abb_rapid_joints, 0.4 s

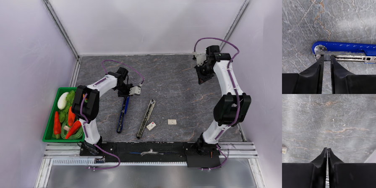R joints -3 101 96 -68 -7 -22, 361 -312 179, 31 12 -94, 35 -94 0, 0. L joints -21 109 75 -47 20 76, 343 144 45, 4 -37 -93, -99 13 -9, 10. Camera -162 16 963, 49 3 -87, 0 -100 -3
T_ROB_R: MoveAbsJ [-3.3,100.6,95.7,-67.7,-7.2,-22.2], vmax, fine, tool0;
T_ROB_R: g_MoveTo 0.0;
T_ROB_L: MoveAbsJ [-20.9,108.6,75.3,-47.0,19.6,75.7], vmax, fine, tool0;
T_ROB_L: g_MoveTo 9.8;

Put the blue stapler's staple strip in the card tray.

T_ROB_L: MoveAbsJ [-20.9,107.3,78.8,-51.9,19.6,75.6], vmax, fine, tool0;
T_ROB_L: g_MoveTo 5.1;
